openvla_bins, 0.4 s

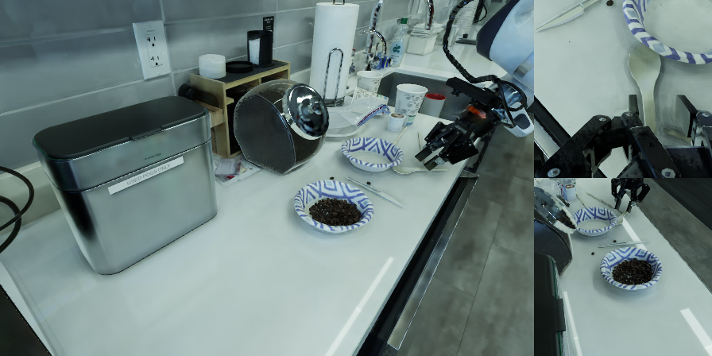R 388 -43 754, -68 65 34, -8 -53 84, 37. Camera 406, 1 -83 -55

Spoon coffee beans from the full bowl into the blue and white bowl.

128 135 131 128 128 129 111
